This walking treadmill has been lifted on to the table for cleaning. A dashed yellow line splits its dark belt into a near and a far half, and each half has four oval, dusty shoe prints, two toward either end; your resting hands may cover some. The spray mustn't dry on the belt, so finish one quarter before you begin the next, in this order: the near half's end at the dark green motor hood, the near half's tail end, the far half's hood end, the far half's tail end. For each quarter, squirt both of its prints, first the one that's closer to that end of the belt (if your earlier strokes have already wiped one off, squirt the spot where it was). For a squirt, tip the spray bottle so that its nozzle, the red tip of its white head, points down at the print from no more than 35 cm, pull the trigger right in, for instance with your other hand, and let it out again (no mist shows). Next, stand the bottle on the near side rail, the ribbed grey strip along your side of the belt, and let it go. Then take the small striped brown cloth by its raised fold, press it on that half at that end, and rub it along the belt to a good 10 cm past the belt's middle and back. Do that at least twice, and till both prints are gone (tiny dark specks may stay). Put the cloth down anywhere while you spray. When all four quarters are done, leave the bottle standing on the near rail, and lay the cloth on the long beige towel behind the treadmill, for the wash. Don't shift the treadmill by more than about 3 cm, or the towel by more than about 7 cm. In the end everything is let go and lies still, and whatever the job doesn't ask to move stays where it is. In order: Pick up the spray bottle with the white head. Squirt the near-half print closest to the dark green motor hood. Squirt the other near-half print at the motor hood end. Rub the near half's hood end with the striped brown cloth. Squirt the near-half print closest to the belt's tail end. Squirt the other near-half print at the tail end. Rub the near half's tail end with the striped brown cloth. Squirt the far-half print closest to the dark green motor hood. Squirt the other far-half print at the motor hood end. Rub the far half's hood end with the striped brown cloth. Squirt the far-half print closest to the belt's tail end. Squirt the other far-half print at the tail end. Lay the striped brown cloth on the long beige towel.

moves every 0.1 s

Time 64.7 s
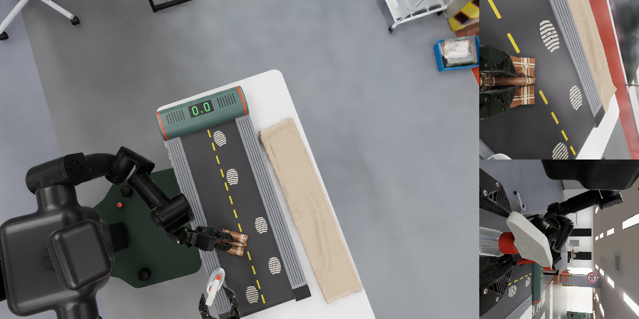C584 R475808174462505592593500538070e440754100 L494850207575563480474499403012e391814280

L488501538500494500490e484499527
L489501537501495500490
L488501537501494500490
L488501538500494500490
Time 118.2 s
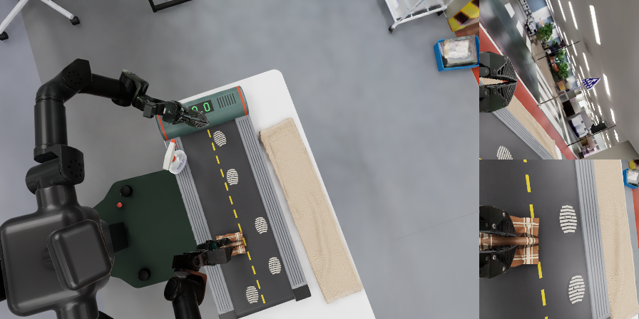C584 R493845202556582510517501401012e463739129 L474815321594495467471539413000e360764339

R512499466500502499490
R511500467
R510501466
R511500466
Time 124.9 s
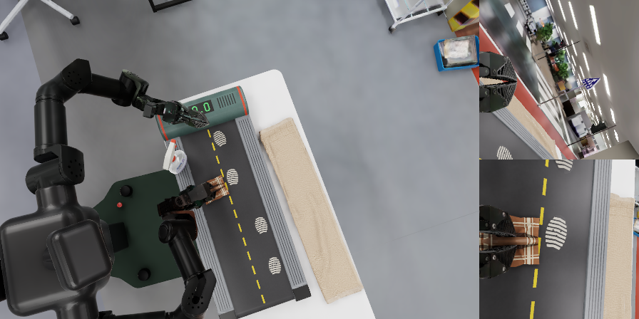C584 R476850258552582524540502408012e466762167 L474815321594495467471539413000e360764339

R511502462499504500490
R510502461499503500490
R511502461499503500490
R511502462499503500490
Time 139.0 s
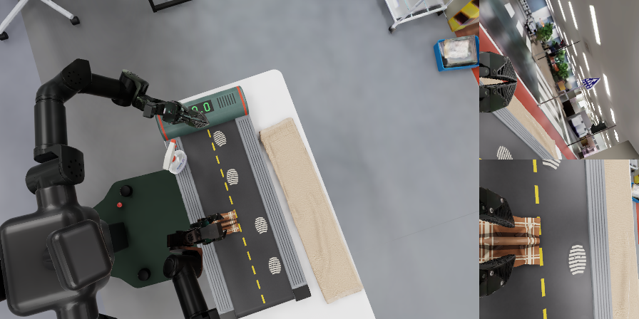C584 R486850224555582514524500403043e467754143 L474815321594495467471539413000e360764339

R502498500
R503497500
R502498501
hold
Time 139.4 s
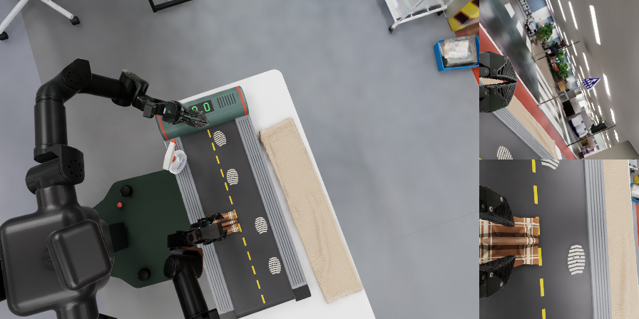C584 R487850224555582514524500403044e467754143 L474815321594495467471539413000e360764339

hold
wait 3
R498495500
R497489499
R495482501501499499540
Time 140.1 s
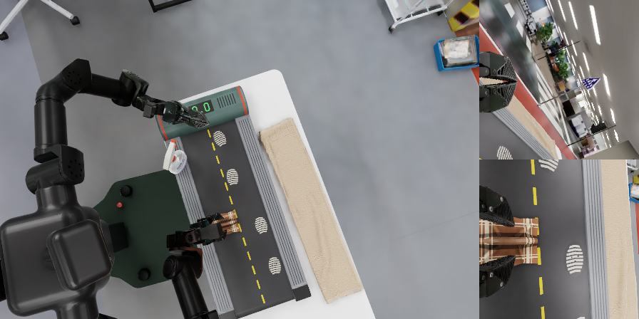C584 R486848224555582514524500403044e467753142 L474815321594495467471539413000e360764339

R494477502502497499540
R493478507504493498532
R493480510506490497514e499484489
R492487512507486497500e497487486
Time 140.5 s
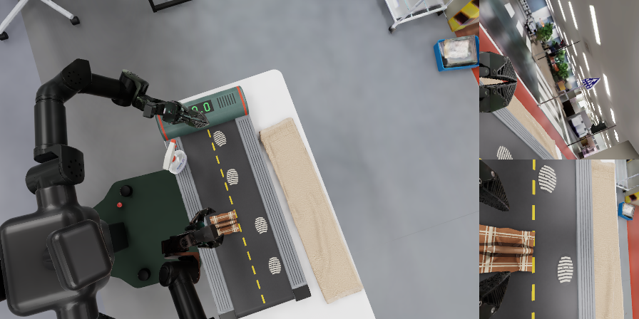C584 R484839227556579524533505406085e467748139 L474815321594495467471539413000e360764339

R493489513508484497500
R492492512508485497500
R492491513509485496500
R491492512508484496500
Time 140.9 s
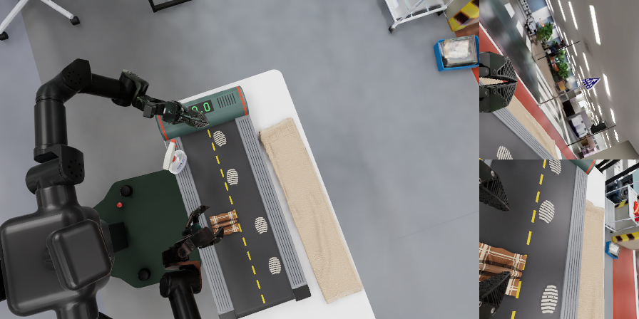C584 R480834235551570550558516420086e464745131 L474815321594495467471539413000e360764339

R491492511508484496500
R491491512509484497500
R491492511508485497500
R493491511508485496500
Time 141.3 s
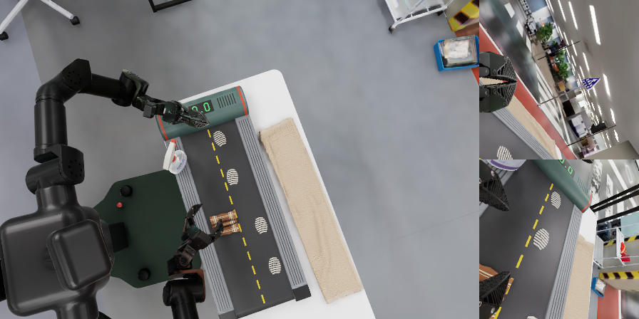C584 R476829242539559571576522439086e462743125 L474815321594495467471539413000e360764339

R492491512508484496500
R493492511508485496500
R492492511509485496500
R491491511509485496500
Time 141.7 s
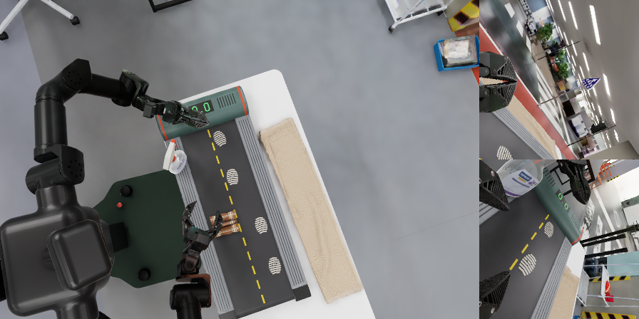C584 R471824248523546586590523463086e461744123 L474815321594495467471539413000e360764339

R491492510508485496500
R491490512509485496500
R490491512509485496500
R489491512509485496500
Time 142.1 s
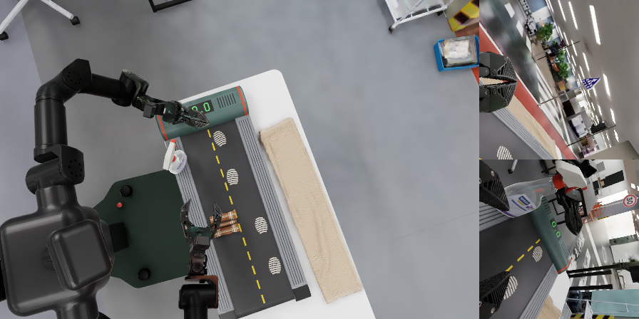C584 R466819253504533594597521488086e461746124 L474815321594495467471539413000e360764339

R489490513509485496500
R488489513509484496500
R488489513509484496500
R488489513509485496500
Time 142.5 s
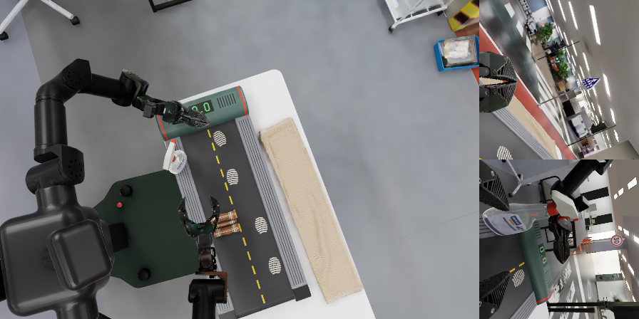C584 R461815258485522596598516512086e463749129 L474815321594495467471539413000e360764339

R487489513509485496500
R487488512509484496500
R487488512509484496500
R486490514508486496500
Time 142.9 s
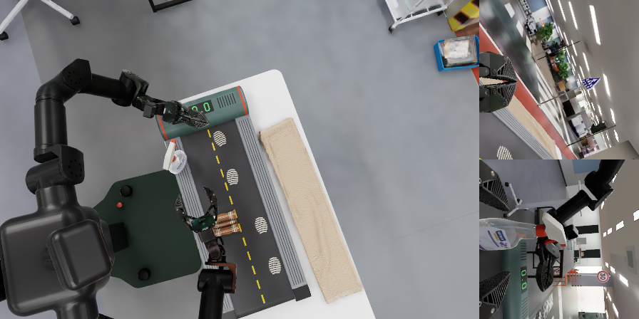C584 R454809263461510591592506539086e466754138 L474815321594495467471539413000e360764339

R486492515507489497500
R491495510505493499500
R494498509502497500500
R494500510501498499500
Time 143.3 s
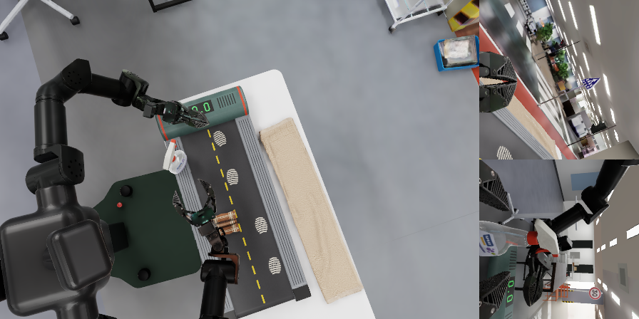C584 R451807268453506588588501547086e467757144 L474815321594495467471539413000e360764339

R492499511
R494499508501498500500
R494500506
R496500506
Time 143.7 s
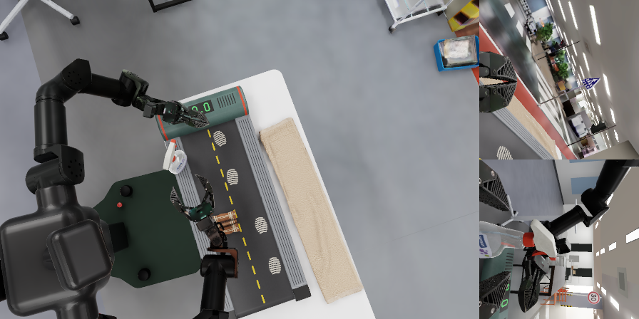C584 R449806271451505587587500549086e467757147 L474815321594495467471539413000e360764339

R495500507
R496501507
R496501505
R498501502
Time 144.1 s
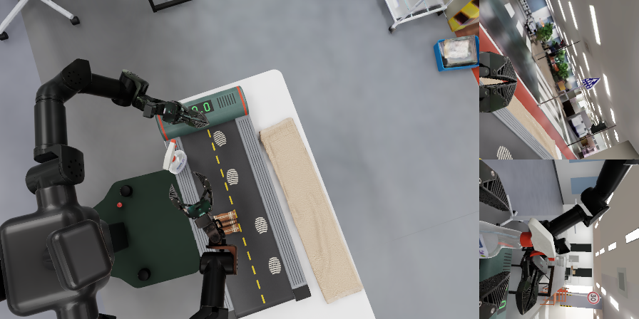C584 R448806273451505587587500549086e467758149 L474815321594495467471539413000e360764339

R498501501
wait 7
R497500505
R494501510
R488501518500499500475
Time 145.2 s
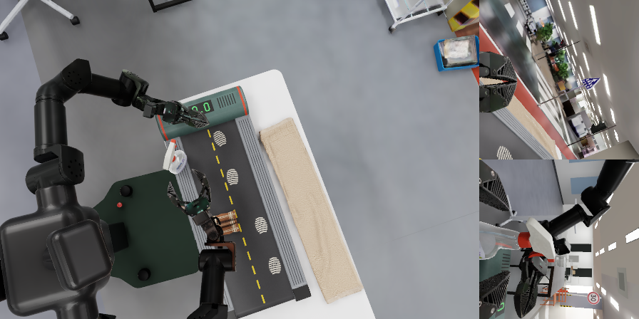C584 R445807277451505587587500549084e467758152 L474815321594495467471539413000e360764339

R487502522500499500475
R490500516501500500479
R494501512500500500491
R494501512
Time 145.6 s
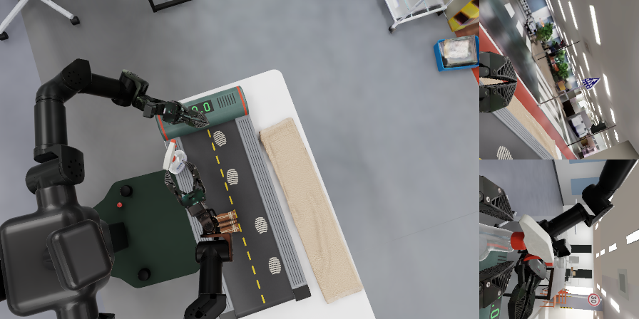C584 R441807283450505586587500550061e467760157 L474815321594495467471539413000e360764339

R493500513
R495500510e498507503
R496501508e498508501
R500499504
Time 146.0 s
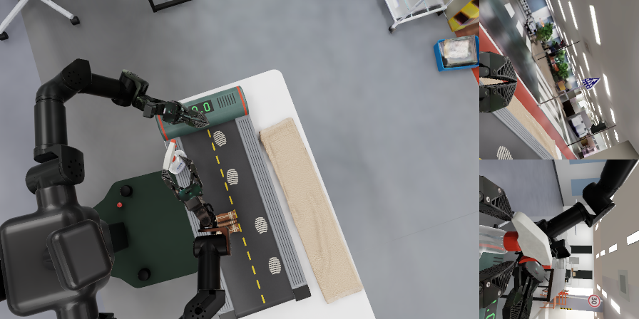C584 R439808287450505586586500550061e467762160 L474815321594495467471539413000e360764339

R499500504
R498500505
R496500506
R497500507
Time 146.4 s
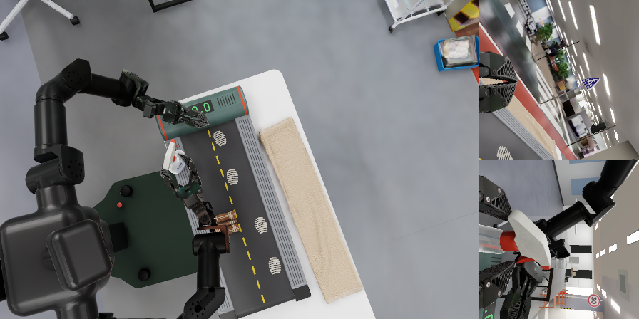C584 R438808289450505586586500550061e466763161 L474815321594495467471539413000e360764339

R498500504
R500500501500501500460e498506496
R502500500500501500460e498506495
R501498500501500501460
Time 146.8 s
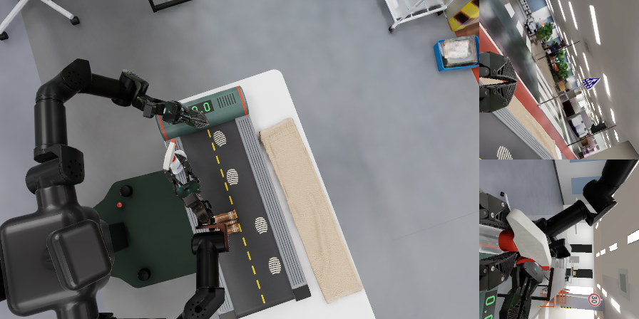C584 R437808290450505587587500550031e466764161 L474815321594495467471539413000e360764339

R501499500501500500467
R501500500500500500471
R500500500500500500471
R500500500500500500471
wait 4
R501495500 L498500495
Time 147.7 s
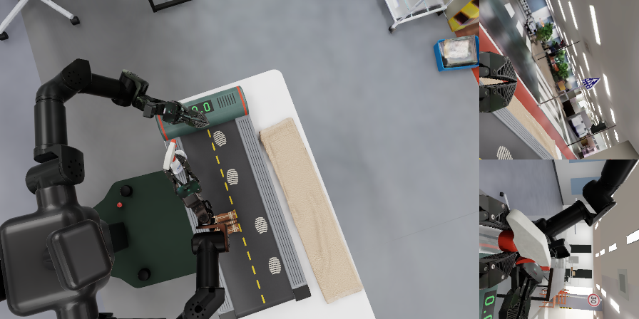C584 R437808290450505587587500550030e466764161 L474815321594495467471539413000e360764339

R501490500 L497500490
R505485496498500501490 L494500481501502500500
R509483492497500502490 L492501474
R516489486494500502490 L491500470501503501500
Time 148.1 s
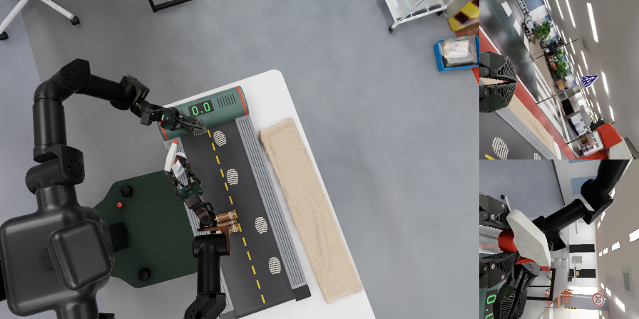C584 R439804288450507586587504550030e467760158 L472815314594495466471541414000e359763339

R520495481491500503490 L490500466500504501500
R523499477489500504490 L491499467501503500500
R523500476488499504490 L490500465501503500500
R523500475487499504490 L491498466501503500500
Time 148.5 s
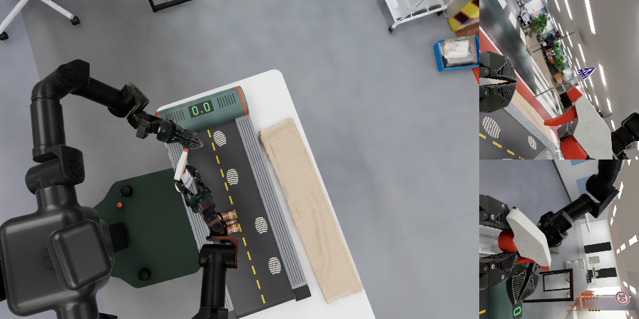C584 R449805277448519583585520548030e469750150 L468814298592496461466543416000e358760340

R523498474487500505490e500478483 L492498466500504500500
R521496473486500505490e499477484 L492497466500504500500
R520493474486500505490 L492497466501503500500
R519489474486500505490 L492496465501503500500
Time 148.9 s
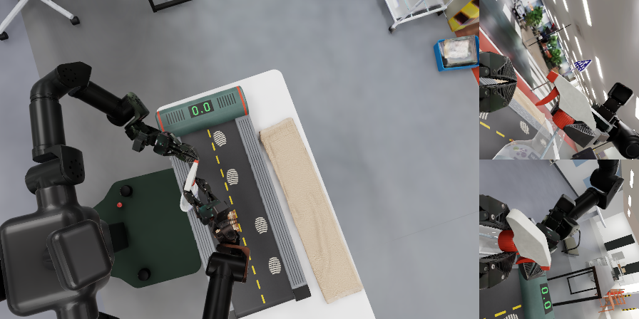C584 R456804266445532577582537543030e468740145 L465813284590496456462544419000e358759340

R518490472484500506490 L493495466501504500500
R516488472483500506490 L494495466501504500500
R515485473483500505490 L495494466501503500500
R511483475484500505490 L498493467501503500500
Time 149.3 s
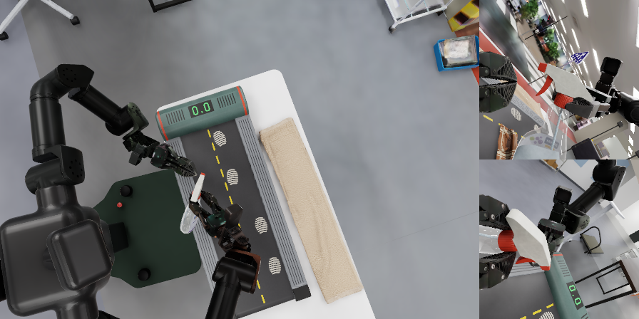C584 R461800254441544567577555531030e467728144 L463811271588497452458546422000e358760340

R508482477485500505490 L501492469500503500500
R505485483489500504490 L508491473
R504489490493500502490 L513490478
R502494494496500502490 L511492486
